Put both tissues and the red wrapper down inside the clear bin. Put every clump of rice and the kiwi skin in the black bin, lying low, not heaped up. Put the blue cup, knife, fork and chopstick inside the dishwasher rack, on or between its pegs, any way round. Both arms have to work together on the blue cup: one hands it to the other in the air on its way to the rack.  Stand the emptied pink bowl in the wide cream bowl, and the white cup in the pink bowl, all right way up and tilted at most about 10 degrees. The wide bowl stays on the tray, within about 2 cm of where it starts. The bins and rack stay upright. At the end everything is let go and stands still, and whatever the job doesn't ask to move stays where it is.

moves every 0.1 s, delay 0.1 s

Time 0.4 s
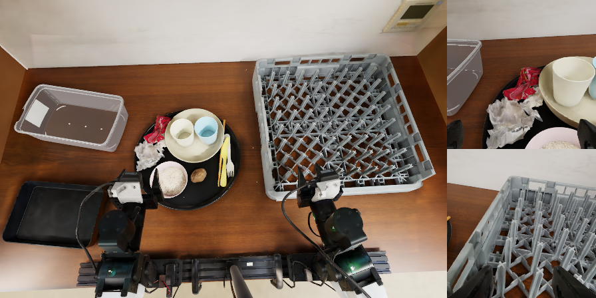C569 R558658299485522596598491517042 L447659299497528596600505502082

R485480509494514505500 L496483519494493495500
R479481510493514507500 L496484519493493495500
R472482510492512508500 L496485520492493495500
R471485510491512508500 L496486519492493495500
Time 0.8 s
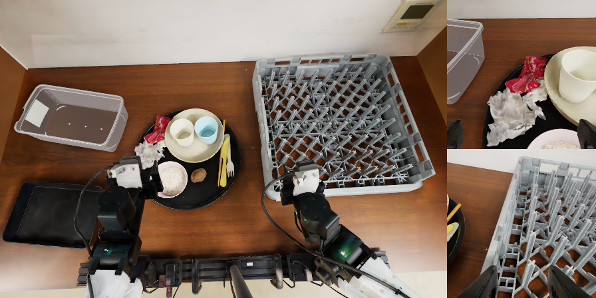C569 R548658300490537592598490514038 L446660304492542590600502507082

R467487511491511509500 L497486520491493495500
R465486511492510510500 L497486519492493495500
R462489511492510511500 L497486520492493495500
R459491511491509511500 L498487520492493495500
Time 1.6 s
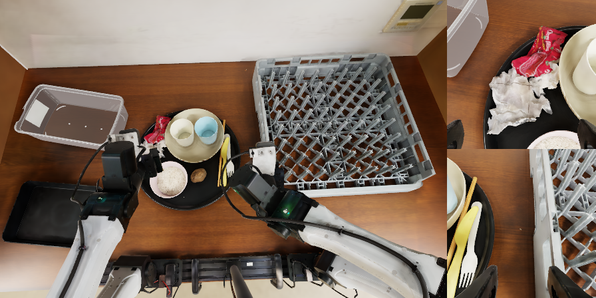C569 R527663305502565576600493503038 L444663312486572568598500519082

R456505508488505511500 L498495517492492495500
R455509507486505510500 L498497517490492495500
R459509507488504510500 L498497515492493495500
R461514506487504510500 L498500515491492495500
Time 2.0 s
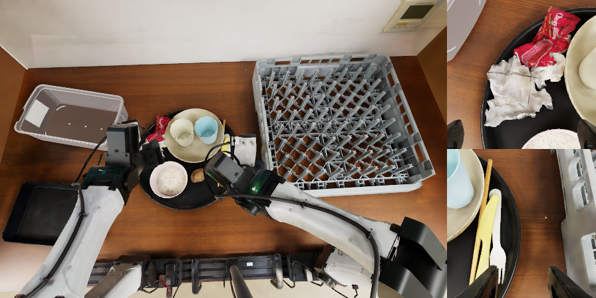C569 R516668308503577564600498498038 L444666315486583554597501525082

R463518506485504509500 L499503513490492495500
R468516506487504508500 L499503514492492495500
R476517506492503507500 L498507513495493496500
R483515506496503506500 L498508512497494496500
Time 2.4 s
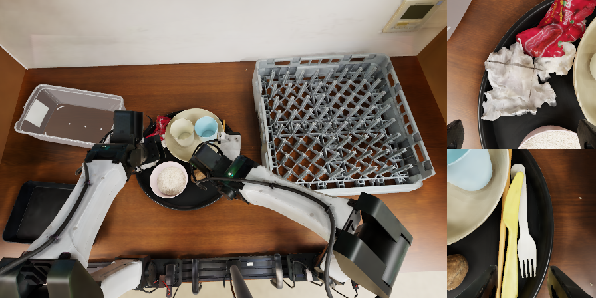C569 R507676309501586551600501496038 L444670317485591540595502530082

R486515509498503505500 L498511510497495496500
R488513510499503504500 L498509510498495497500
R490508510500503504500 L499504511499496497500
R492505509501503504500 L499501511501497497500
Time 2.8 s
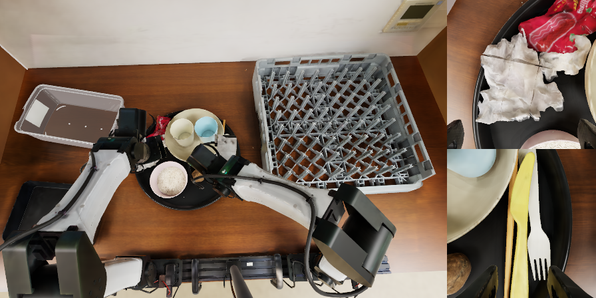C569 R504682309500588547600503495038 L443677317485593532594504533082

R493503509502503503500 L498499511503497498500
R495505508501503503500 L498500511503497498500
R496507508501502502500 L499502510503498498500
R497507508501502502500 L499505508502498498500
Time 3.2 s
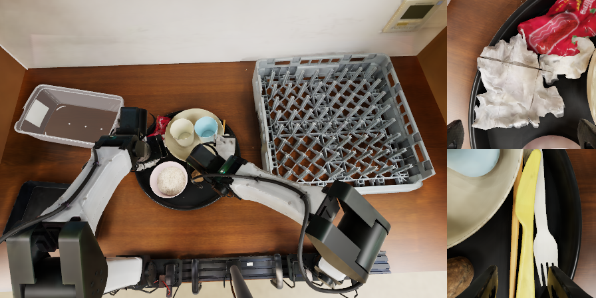C569 R503684309498588547600505495038 L443678318485594531594503534082

R498508506 L499505507502498498500
R500507505 L499504504501498498500
R500506504 L499503502
R501505503 L499502502
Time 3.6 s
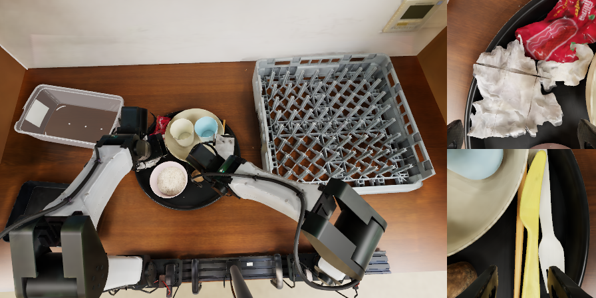C569 R502685310497588547600506495038 L443679320486593533594503534082

R501504503 L499502502
R501504503 L499502502
R501504503 L499502502
R501504503 L499502502
R501504503
R501503503
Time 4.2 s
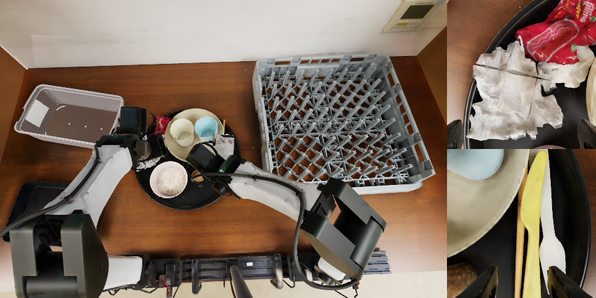C569 R502686311497588547600506495038 L443680320486593533594502535082

R501502502
hold
hold
hold
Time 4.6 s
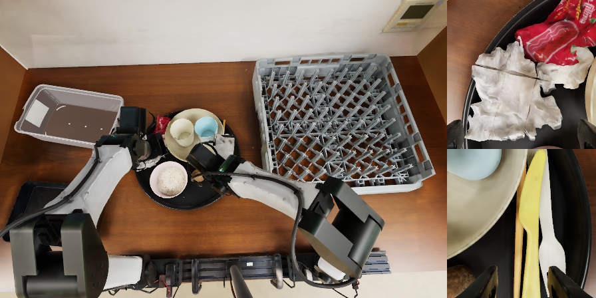C569 R502686311498588547600506494038 L443680320487594533593501536082

R501508504 L495507502500500500495
R502517506 L492514505500500500495
R504524506 L492522503
R505525504 L495527502
R503522502 L498526500499503501500
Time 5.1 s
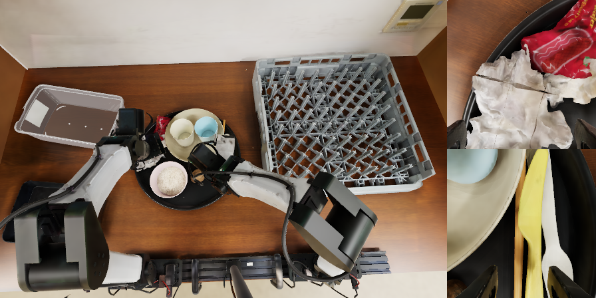C569 R502692313497588548599507492038 L441685322486593534592500538078

R502519501 L499523500499503501500
R501512500 L500514499498503501500
R501506499 L500506499
R501504499499498498481 L500500500500502501460
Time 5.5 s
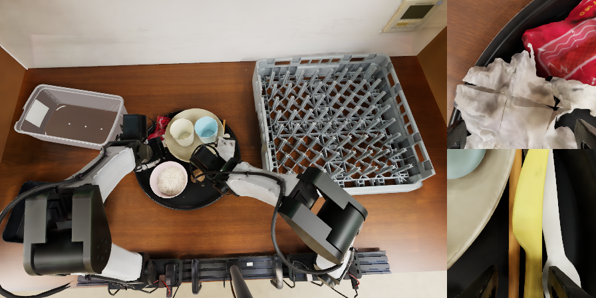C569 R503697314497588548599508492038 L440692322487593533593500538078

R502504499499498498481 L500499500500502501460
R501504498499498499491 L500499500500502501463
R501503498 L500499500500502501476
R501503498 L500499500500502501477
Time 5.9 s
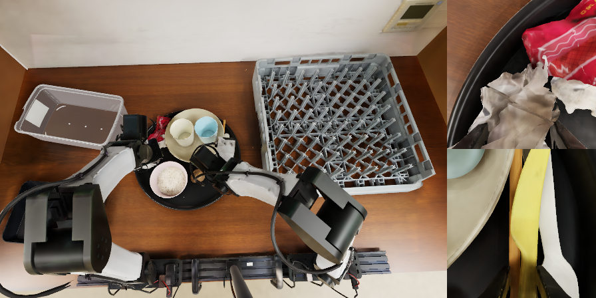C569 R503697314498588548599507492020 L440692322487593533593500538044

R501503498 L500499500500502501477
R501503498499498499480
R501503498499498499480
R501502499499498499490
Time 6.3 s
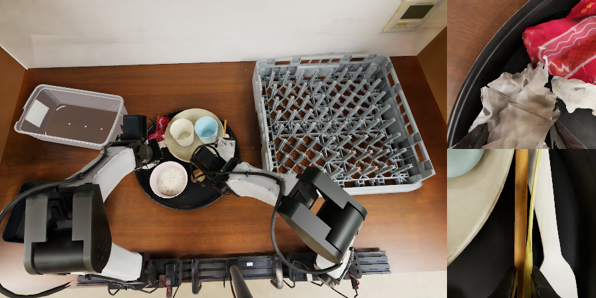C569 R503697314497588548599507492011 L440692322487593533593500537044

R501502499499498499490
R501502499499499499490
R503494498499501499490 L500489500
R504485498499503499490 L500480501
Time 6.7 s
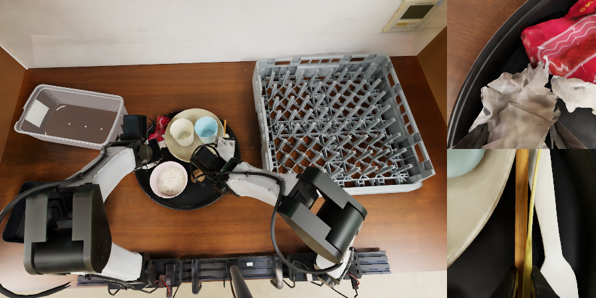C569 R503697314497588548599507493010 L440692322487594533593501536044

R505473498500507499490 L499460502
R505461499501510501491 L499440509504501500490
R500441505503508504491 L494424519508506500490
R497423508505505505491 L489419523509510500490
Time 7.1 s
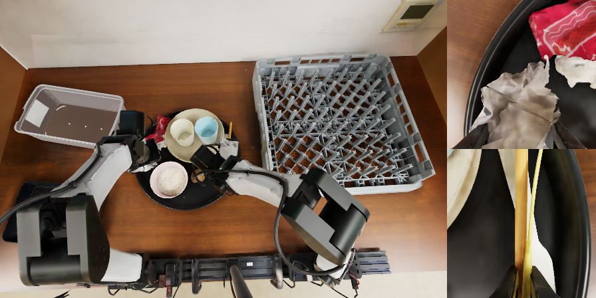C569 R507694311506590543599500487010 L440684319487595527594503535044

R506416514503500506491 L479425525507515500490
R517417519500497507491 L473432527506519500490
R527431518498495506491 L471447527506520500490
R526445514498492506491 L473463525504520500490
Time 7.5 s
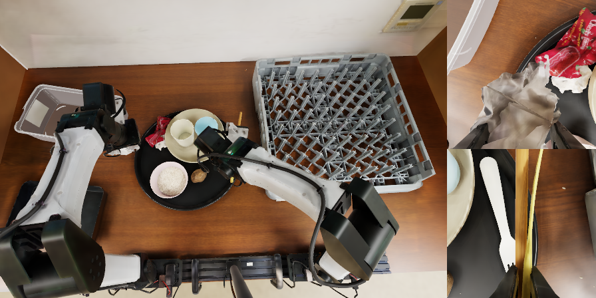C569 R514675313508592538599499483010 L432662326490594533597501525044

R524454510497490505491 L476477521500519499490
R515462507498491504491 L484484517500515499490
R516463508499491504491 L482485520502514499490
R521463508499491504491 L478486521502515499490
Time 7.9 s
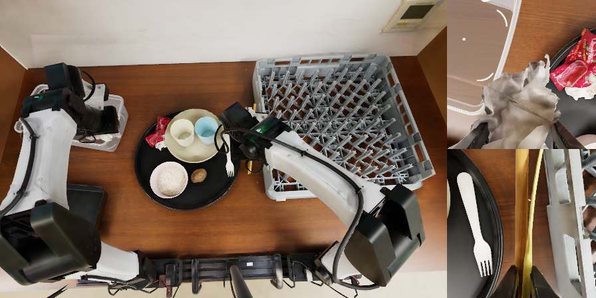C569 R525667315506595531599498487010 L423655331496594534599501510044

R529460510499492504491 L471486523502515499490
R520463510501492505491 L479489518502513499490
R520466509501491505491 L480493519503514499490
R525470508500491504491 L477495521503514499490
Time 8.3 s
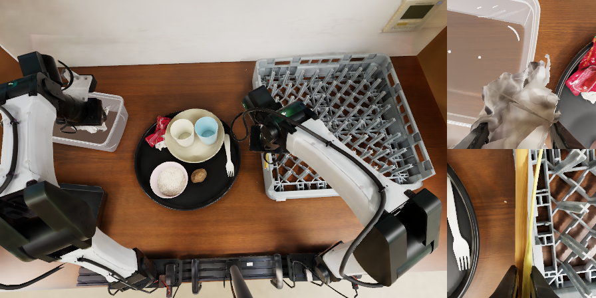C569 R536662317505597524600498490010 L413653337500594534600500499044

R532471509499491503491 L471498523502515499490
R523471509501492504491 L478499517502512499490
R519476509502491504491 L482501517503512499490
R518482507502491504491 L486501515503510499490
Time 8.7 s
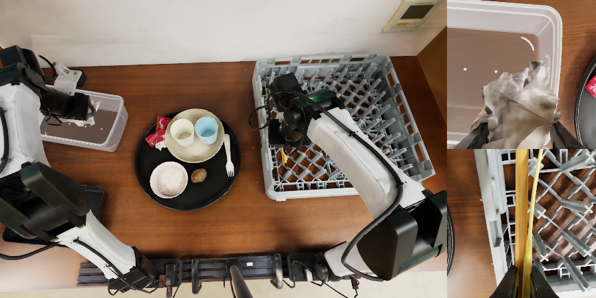C569 R547660319503598518600498494010 L404654342505594533599500488044

R519485506502492503491 L485502516503509499490
R516486505502493502491 L487504512501507498490
R512487504501493502491 L490503511501506498490
R507487502501494502491 L494500509502505499490
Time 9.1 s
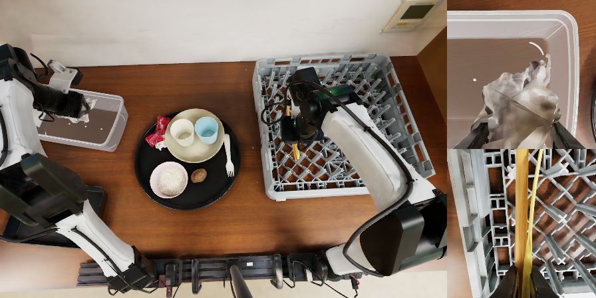C569 R554660321502599516600499498010 L398657346507594533598499480044

R504490503502495502491 L497500507502504499490
R500492504503496502491 L499501505502503499490
R500495504503497502491 L499503505502502498490
R501497503503498502491 L498505505
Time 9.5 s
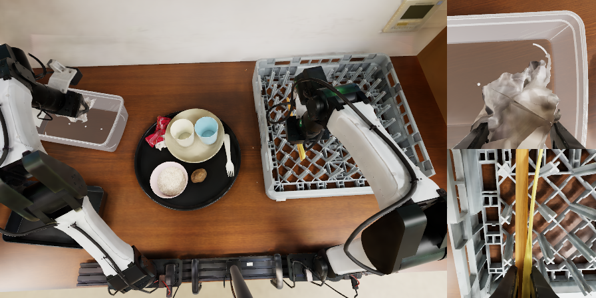C569 R557660321501599515600499501010 L397658347508594533597500477044

R502500501501498502491 L498508505
R502502499 L499510505
R499499500501498501491 L501508503
R498498500 L502508501
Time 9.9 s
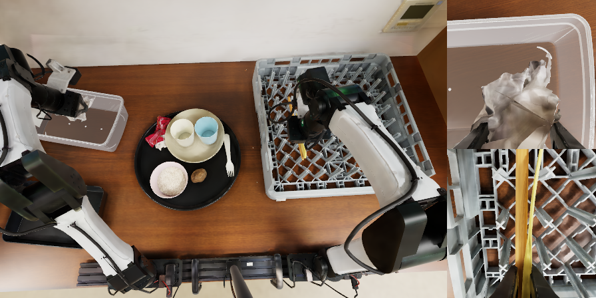C569 R558661322501599516600499501010 L396658348508593535597501476044

R497497500 L502507501
R497496500 L502506501
R497497500 L502506501
R497497500 L502506502
R497497500 L502506502
R497497500 L502506502
R497497500 L502505502
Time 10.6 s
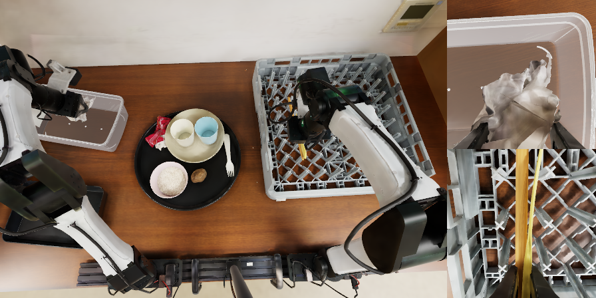C569 R558661322501599516600499501010 L396659348508593535597501476044

R497497500 L502505501
R498497500 L502503501
R498497500 L501502501
R499497500 L501502501
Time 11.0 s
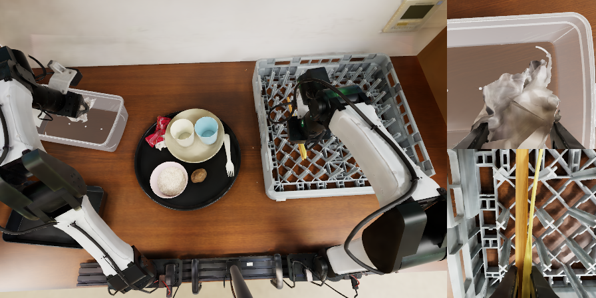C569 R558661322500599516600500502010 L396659348509593534597500476044

R499497500 L501502501
R499497500 L501502501
R499497500 L501502501
R500497500 L501502501
R500497500 L501502501
R500497500 L501502501
R500497500 L501502501
R500497500
R500497500
R500497500
R500497500
R500497500
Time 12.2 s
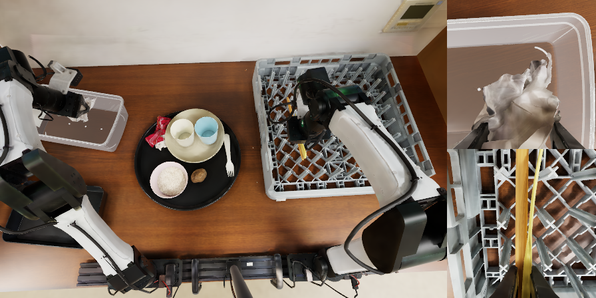C569 R558661322500599516600500502010 L396660348510593534597499476043

R500497500
hold
hold
hold
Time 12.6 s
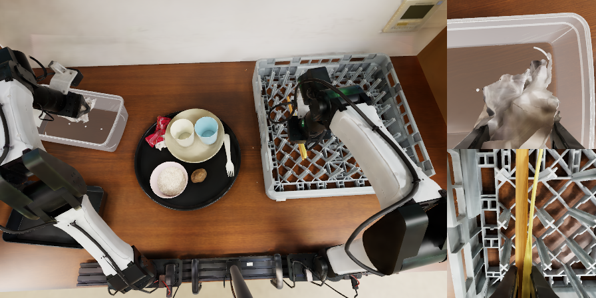C569 R558661322500599516600500502010 L396660348510593534597498476043

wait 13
L498507500
L497514501
R501509500 L497530499
R502518500500499500491 L498541497
R502519499 L500533495497500499490
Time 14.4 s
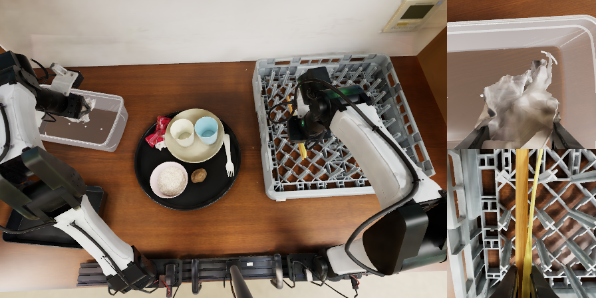C569 R558661322499598518600500502010 L394665350509593537597500476043

R503530496 L501531495
R504539498 L502534496
R505540495497500500491 L503533494
R505543493496500500491 L503534493497500499490
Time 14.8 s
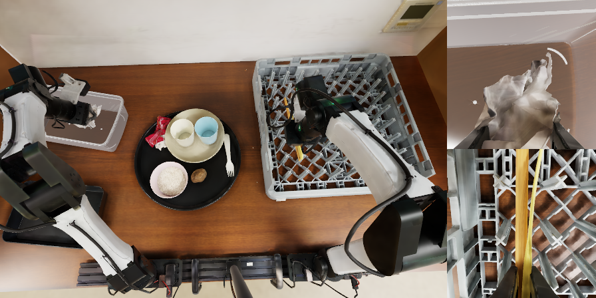C569 R558669323499598520600501504010 L394676350509593537597500477043

R503548494496500499491 L502534495
R503548492494500499491 L502534494
R503546491493500499491 L503532492497500499490
R503533492494500499491 L503522493497500499490
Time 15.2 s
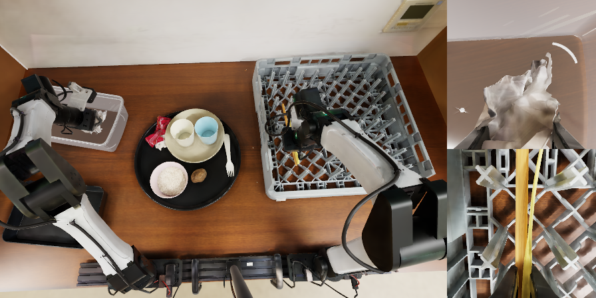C569 R558679323498598522600501504010 L394685350509593537597500477043

R503523492494500499491 L502512494
R503517493495501499514 L502507496498500500537
R503516494495501499509 L502505496498500500537
R503516494495501499506 L502506496498500500525
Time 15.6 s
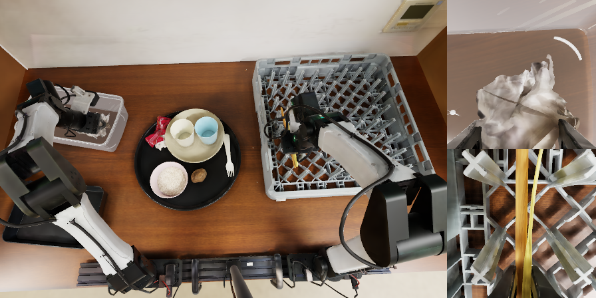C569 R558682323498598521600501504016 L394687349510593536597499477066

R503516494495501499500 L502506496
R503516494495501499500 L502505496
R503516494495501499500 L501505496
R503516494495501499500 L502505496
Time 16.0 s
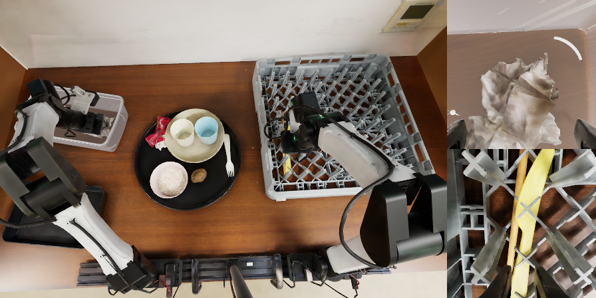C569 R558682323498598521600501504019 L394687349510593536597499477078

R503516494495501499500 L502505496
R503514495496501499500 L501505496
R502499496 L502495496
R500484498 L501485496
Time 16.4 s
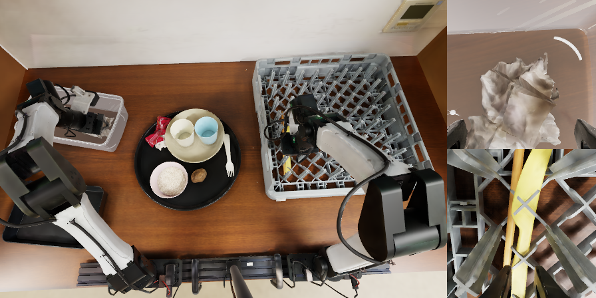C569 R559685322499598517600500504019 L394688349510593536597499477078

R499464500 L501464497
R498447502 L499444502
R489443508508500501500 L501439505505501503500
R481444513514500502500 L505441505507502503500
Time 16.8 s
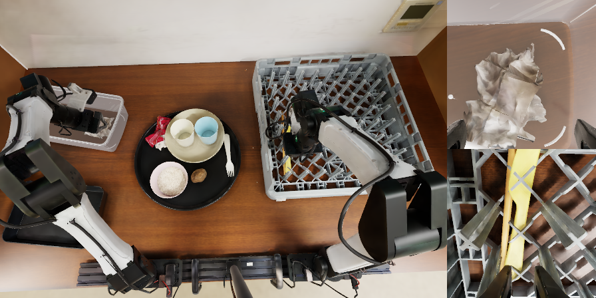C569 R559678318500600510600499504019 L395680347512594531597495477078

R469457506515500502513 L519452501507504501500
R459468501515499502513 L531456500509505500500
R456474499515500501507 L539461497510506499500
R458482497514502501500 L549471496509507498462
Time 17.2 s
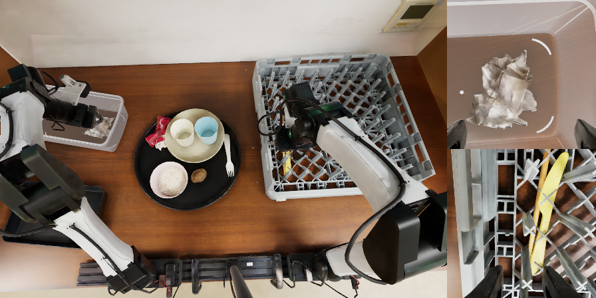C569 R549668320497597523600501507031 L398671347513593535597496475078

R460489493512504500500 L554480495508507497462
R461493493512504500500 L555485493507507497481
R474492495510504500500 L541486494505505497500
R475495496510505500500 L540488494506505497500
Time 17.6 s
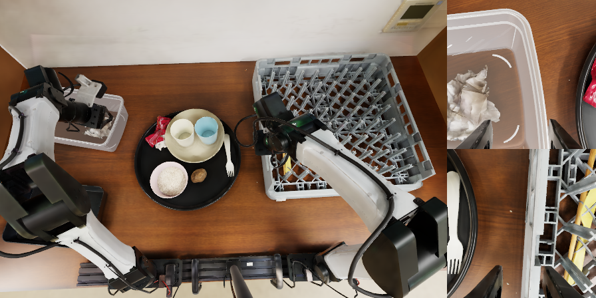C569 R534667319496594533600501509031 L413668345518590539595495468041

R471497497511504500500 L542490494507505498500
R462500495512503500500 L551493491506506497500
R473502495509503499500 L541491493505505497500
R477511497509504498500 L539494493506504497500
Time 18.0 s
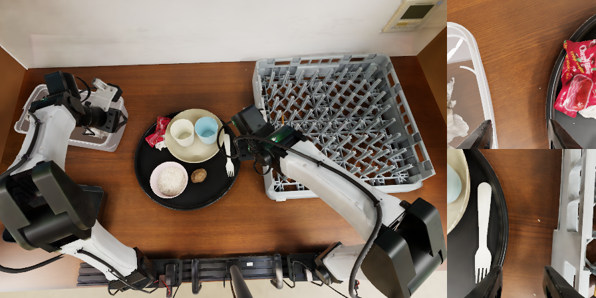C569 R523666318494590543600502509031 L424669344523588542593494463041

R475519499509504498500 L540499493507504497500
R469523497510503498500 L547503491506506497500
R479518496507503497500 L538499492504505497500
R489519498506504497500 L529502494504504497500
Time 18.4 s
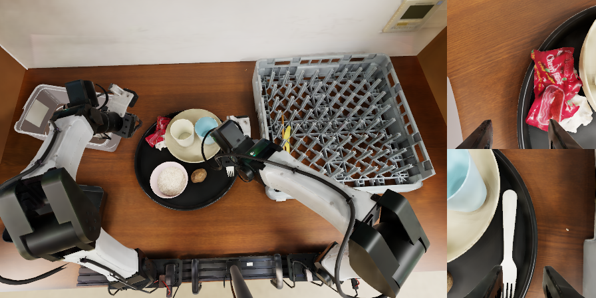C569 R513672318494586551600502510031 L435673342527585546591494458041

R493519502506504498500 L522503496504502498500
R494522501505503498500 L522506495503502499500
R495522498503502497500 L521504495503502499500
R495517498503501498500 L517502496503502499500
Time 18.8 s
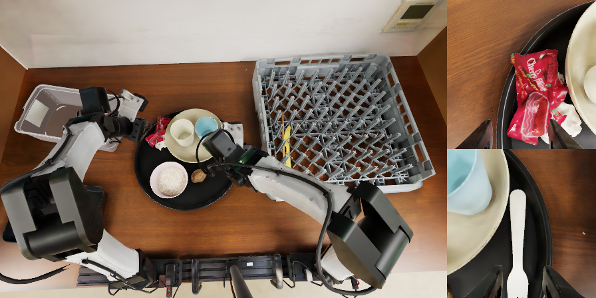C569 R510679319495583555600501508031 L440677342529583547590493457041

R496513499503501498500 L513502496
R498511499502501498500 L511501497
R499510498 L511502497
R499510498 L510504497
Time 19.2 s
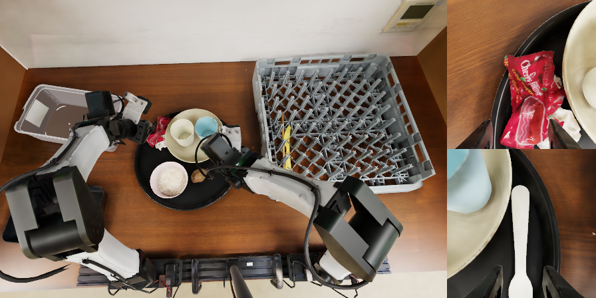C569 R509683319495583556600501507031 L442679342529582549590494456041

R499510499 L510507497
R499510499 L510509497
R500507498 L510509495
R500504498 L510508494498502499500
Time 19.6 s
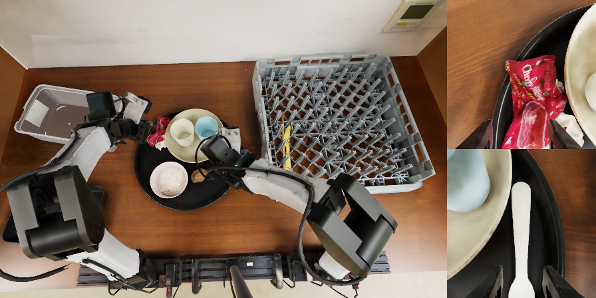C569 R509686320495583556600501507031 L442680343529581551590495456041

R499501498 L509506494
L509505495
L509505495
L509505495
L509505495
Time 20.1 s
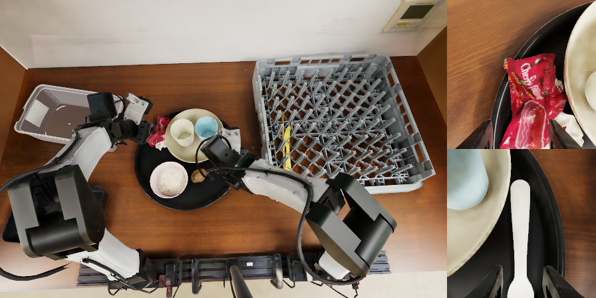C569 R509687319496583556600500507031 L443681343530581550590495456041

L508504496
L505502498
hold
hold
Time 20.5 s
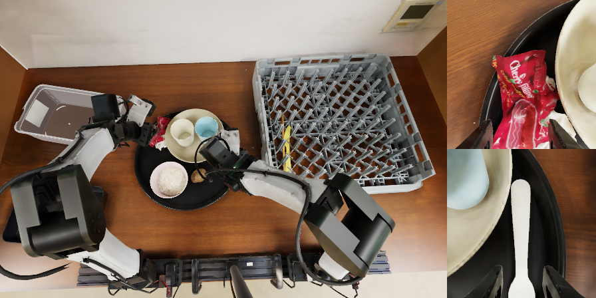C569 R508687319497582557600499507031 L444682342531582549589494455041

hold
R500509501 L501507501
R499518502500498500500 L501514503
R501524501 L502522503
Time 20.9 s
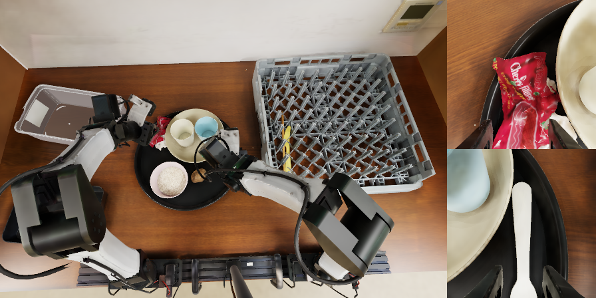C569 R508688320496581558600500506031 L445683342531581550589494455041

R502524501498498498500 L502526501
R502516501 L501520500
R501512502 L501516501
R502510502 L500513502
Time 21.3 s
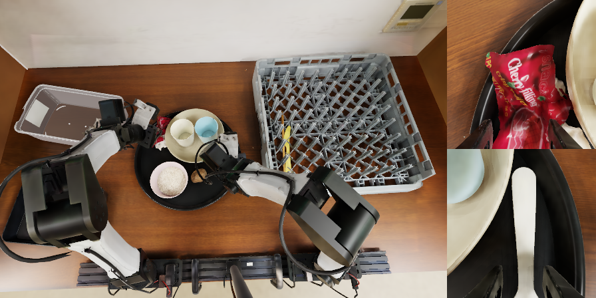C569 R508695320497582558600499507031 L445690343531581549589494454041

R502511502 L501512501
R503509501 L500511499
R503506502 L500510500
R503502502 L500510500
